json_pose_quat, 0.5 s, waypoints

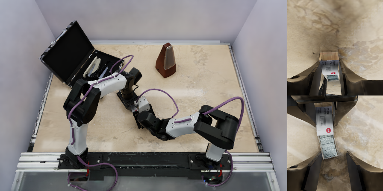R 227 16 19, 72 39 -57, 50 -87 3, 47. L 281 67 14, 0 -2 -100, 55 -83 2, 31. Camera -157 6 955, 48 0 -88, 0 -100 0
{"right": {"position": [0.227, 0.016, 0.019], "rotation": [0.107, -0.854, -0.234, -0.452], "gripper": 0.047}, "left": {"position": [0.281, 0.067, 0.014], "rotation": [0.011, 0.957, 0.290, -0.001], "gripper": 0.031}}

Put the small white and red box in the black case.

{"right": {"position": [0.208, 0.017, 0.019], "rotation": [0.130, -0.851, -0.254, -0.440], "gripper": 0.048}, "left": {"position": [0.280, 0.069, 0.013], "rotation": [0.006, 0.957, 0.291, -0.002], "gripper": 0.027}}
